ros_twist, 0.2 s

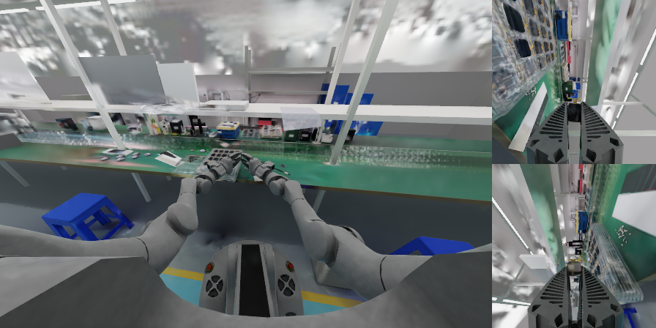R 541 38 172, 84 54 0, 0 0 -100, 34. L 561 63 172, 85 -53 0, 0 1 100, 31. Base. Camera -239 23 594, 86 -1 -52, -1 -100 -1

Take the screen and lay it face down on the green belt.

right_twist: {linear: {x: 0.001, y: 0.001, z: 0.005}, angular: {x: 0.00, y: 0.00, z: 0.00}}
right_gripper: {position: 0.028}
left_twist: {linear: {x: -0.003, y: -0.003, z: 0.004}, angular: {x: 0.00, y: 0.00, z: 0.00}}
left_gripper: {position: 0.026}
cmd_vel: {linear: {x: 0.005, y: 0.000}, angular: {z: 0.00}}
